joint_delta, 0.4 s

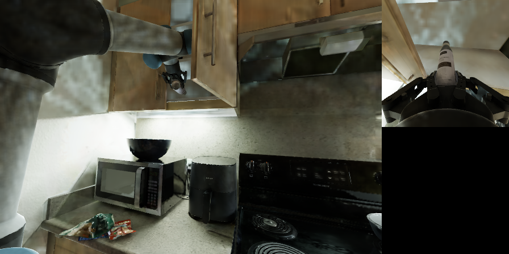R joints -190 -85 62 -123 -71 -12, 671 94 714, 84 17 -51, 20 -98 0, 49. Camera -92 -301 420, 93 37 7, 37 -93 4

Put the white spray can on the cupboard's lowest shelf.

R493714223639690342460
